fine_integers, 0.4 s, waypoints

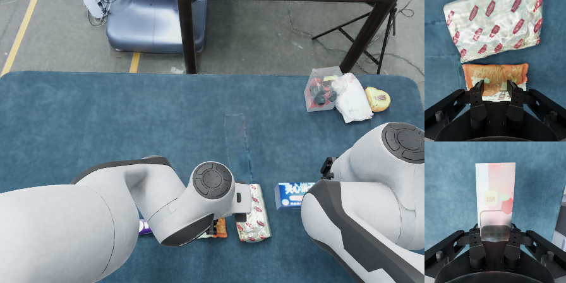R 397 -319 160, 0 0 -100, -100 3 0, 46. L 391 -51 31, 1 0 -100, -100 4 -1, 45. Camera 242 -42 867, 39 -2 -92, -3 -100 1
39746,-31900,16009,21934,-22491,32,4609,39103,-5148,3145,-21745,22576,-129,4489

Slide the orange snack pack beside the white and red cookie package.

39754,-31244,15836,21900,-22519,32,639,39111,-5121,3875,-21807,22661,-12,4500
